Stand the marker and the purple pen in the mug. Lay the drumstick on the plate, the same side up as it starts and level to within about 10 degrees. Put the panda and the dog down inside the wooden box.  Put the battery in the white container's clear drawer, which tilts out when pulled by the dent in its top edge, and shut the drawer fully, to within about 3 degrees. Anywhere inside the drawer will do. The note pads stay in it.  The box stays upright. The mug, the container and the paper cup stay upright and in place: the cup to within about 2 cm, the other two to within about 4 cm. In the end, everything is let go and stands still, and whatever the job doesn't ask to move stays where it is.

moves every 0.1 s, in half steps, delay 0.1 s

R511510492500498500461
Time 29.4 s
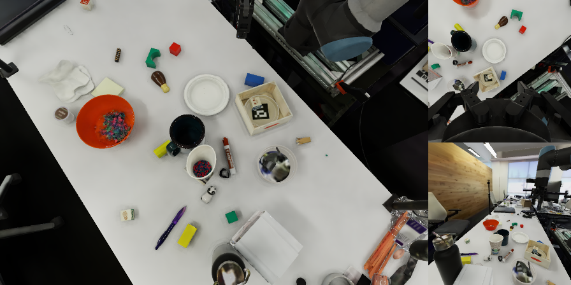C573 R517620360501600499505501600085

R520520483500498500461
R544542465500496500464
R560556453500494500479
R583576437500490500495
R590584429502490499500
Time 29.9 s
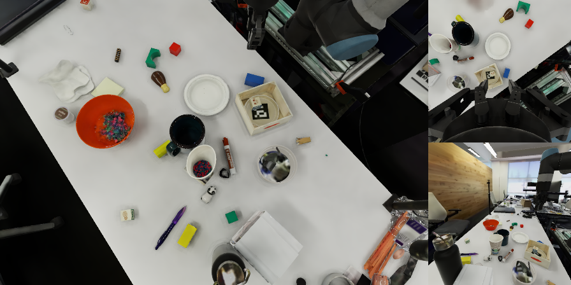C573 R526629351500600499501501600046

R596590425502490499500
R597590426502490499500
R599592425500490500500
R599594425502490499500
R597594426502490499500
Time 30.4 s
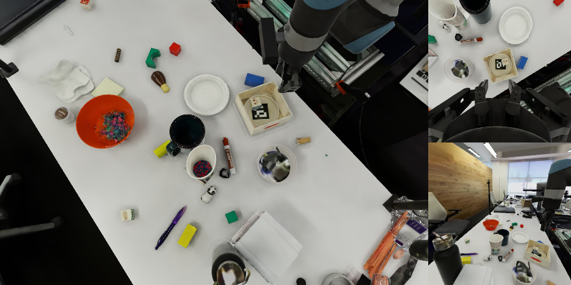C573 R548649333500600499493501600046

R597596429502488499500
R593598431502488499500
R593602434502490499500
R577596446503492500500
R565590457503492500500
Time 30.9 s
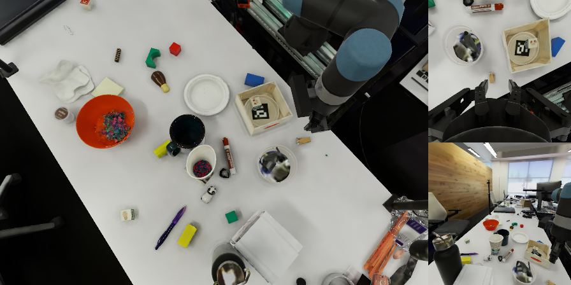C573 R569671317500600499485501599046

R538568477502494499500
R525554489
R508528501
R507514502
R504504505
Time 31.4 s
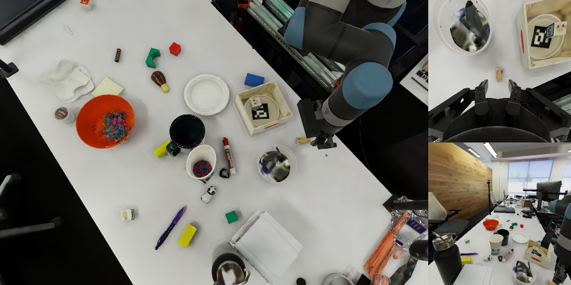C573 R573681313500600499482501598046

R504504505
R504504505
R504504505
R502502503
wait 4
R500522500
R502544499
R502570499
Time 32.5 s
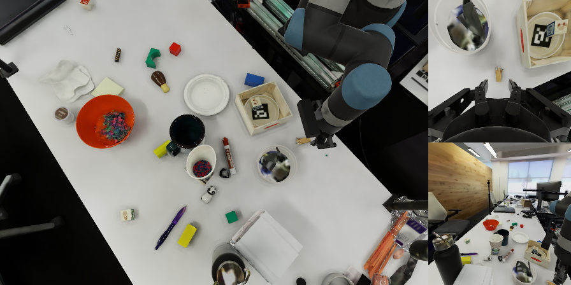C573 R574685313501600500482500598046

R500578500
R500566500
R500546500
R499520498
R498508501
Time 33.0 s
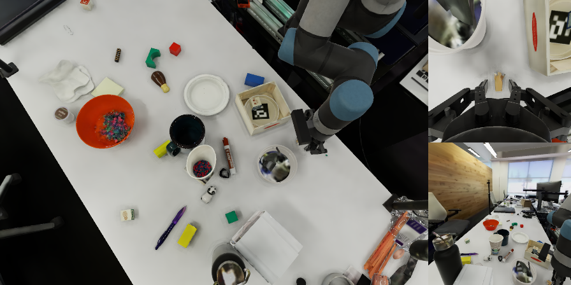C573 R574697313501600500482500598046

R497498500500500500485
R497498500500500500485
R496498498500500500460
R496496498500502500469
R496498498500500500472
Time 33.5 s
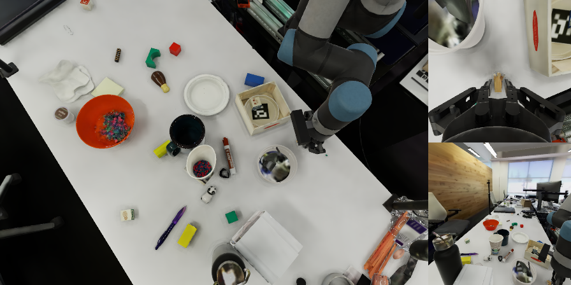C573 R574697313501600500482500598021

R499498498500500500479
R499500498498500501479
R499500498500502500479
hold
hold
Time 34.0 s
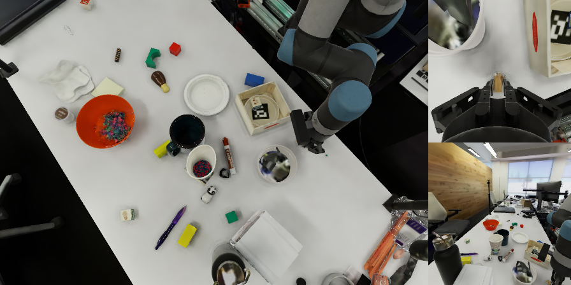C573 R574697313501600500483500598021

hold
hold
R501482502500502500490
R501462502500504500490
R488430507500528500490
R474414512500550500490
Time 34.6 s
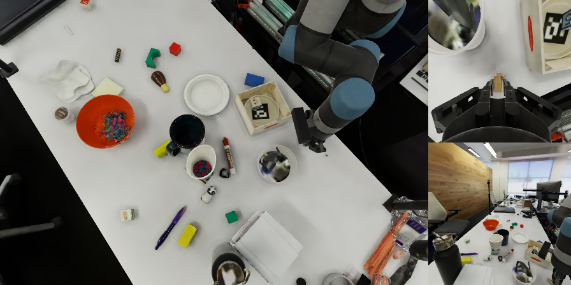C573 R573691314501600500487500599021

R437414529498574501490
R409426542498582501490
R384446555498590501490
R381458558500590500490
R389478554500580500490
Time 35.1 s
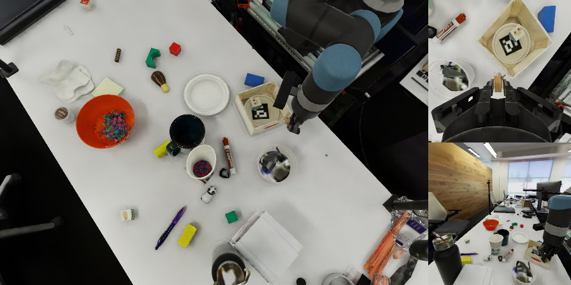C573 R553676323500600499551500586021

R401488551500572500490
R433504534500550500490
R459516522500536500490
R486516508500516500490
R495508504500508500490
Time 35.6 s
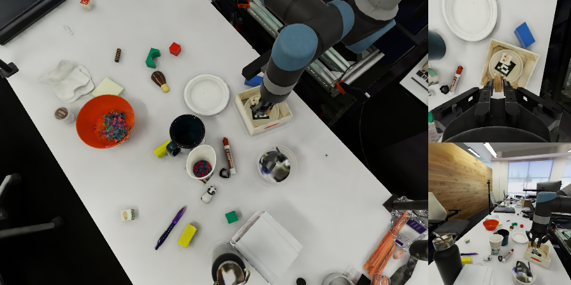C573 R539677330500600499580500561021

hold
hold
R500516500
R498534501
R498560501
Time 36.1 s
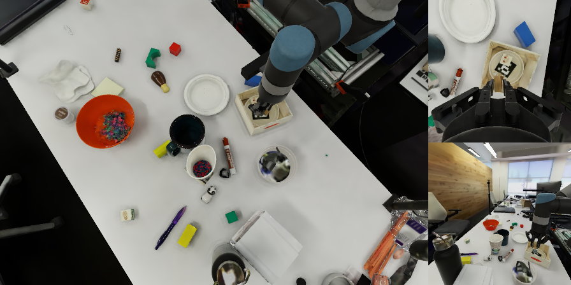C573 R538679330500600499580500560021

R500572500
R501564502
R501546502
R501520502500500500514
R501508502502500499512
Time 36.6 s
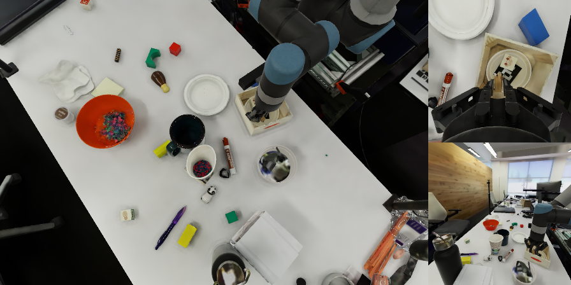C573 R538691330500600499580500560021

R501500502500500500512
R500500500500500500505
hold
hold
hold
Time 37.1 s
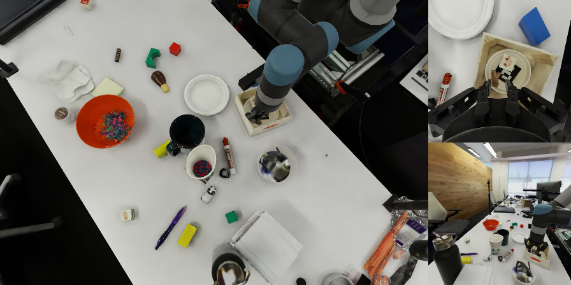C573 R538691331500600499580500560033

hold
R500484500
R500468500
R500442500
R499428498
R491436492496506501510
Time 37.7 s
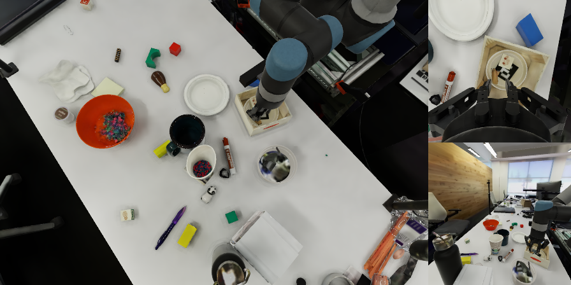C573 R539683331500600500580500560033

R484454485492510499510
R460476465483520497508
R442486451476526498500
R416496430469536498500
R406498420463540497500
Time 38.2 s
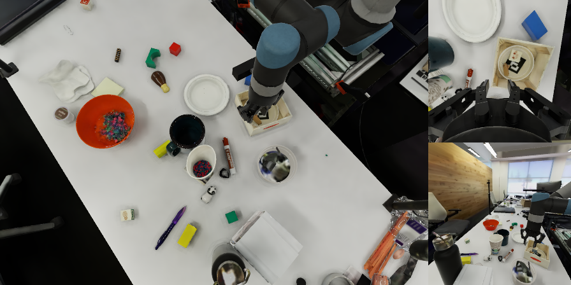C573 R529677322501599485589506546042

R409504423466538498500
R423512435470534497500
R449520458480524497500
R468522474485518496500
R487514489493508500500
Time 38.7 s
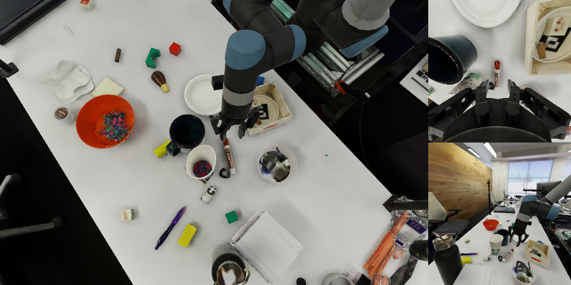C573 R514679309497594465597512522042

R495508496
hold
hold
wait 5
R499520496
R498540491499502498500
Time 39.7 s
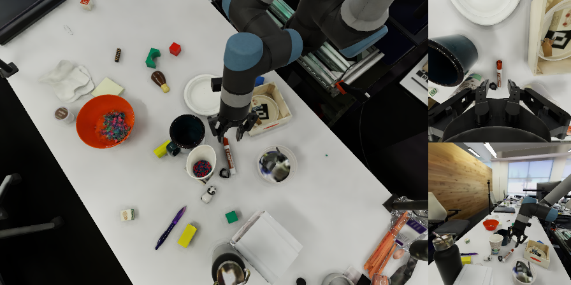C573 R513681308496593464597512520042

R498566487
R498578484
R501566487
R501546492
R500518497
